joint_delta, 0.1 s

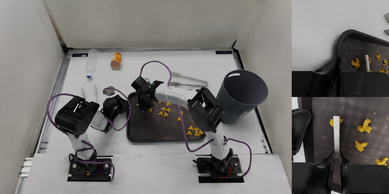R joints 50 120 90 -36 4 40, 293 59 45, 31 25 -92, 19 -96 -20, 8. L joints -23 103 20 59 -3 -44, 344 143 21, 86 -30 -41, 2 -79 62, 7. Camera -179 21 945, 52 2 -86, 0 -100 -2

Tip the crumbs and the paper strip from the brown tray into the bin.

R501560557551434437492 L501508500502505503493
